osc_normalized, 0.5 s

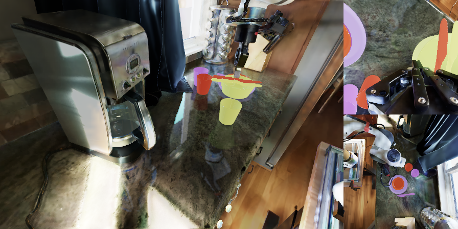R 478 -97 155, -12 21 -97, -46 85 24, 2. Camera 267 534 420, 52 -60 -61, -75 -66 2

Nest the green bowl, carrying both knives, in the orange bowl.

[0.086, -0.348, -0.011, 0.004, 0.004, -0.119, 0.99]
